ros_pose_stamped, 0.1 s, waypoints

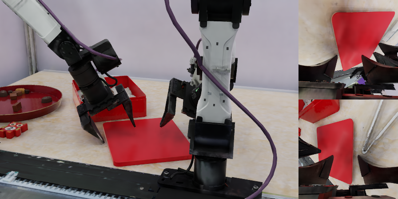R 245 -185 37, 43 62 -66, 46 -78 -44, 86. L 183 -36 33, 34 -31 -89, 45 -78 45, 86. Camera -683 -397 435, 90 28 -32, 30 -95 0
right_pose: {position: {x: 0.2449, y: -0.1852, z: 0.0371}, orientation: {x: -0.896, y: -0.160, z: -0.290, w: 0.294}}
right_gripper: {position: 0.0861}
left_pose: {position: {x: 0.1828, y: -0.0362, z: 0.0331}, orientation: {x: 0.934, y: 0.265, z: 0.124, w: 0.203}}
left_gripper: {position: 0.0855}

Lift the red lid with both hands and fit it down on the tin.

right_pose: {position: {x: 0.2376, y: -0.1841, z: 0.0323}, orientation: {x: -0.903, y: -0.160, z: -0.273, w: 0.292}}
right_gripper: {position: 0.0858}
left_pose: {position: {x: 0.1817, y: -0.0327, z: 0.0273}, orientation: {x: 0.935, y: 0.273, z: 0.120, w: 0.193}}
left_gripper: {position: 0.0857}
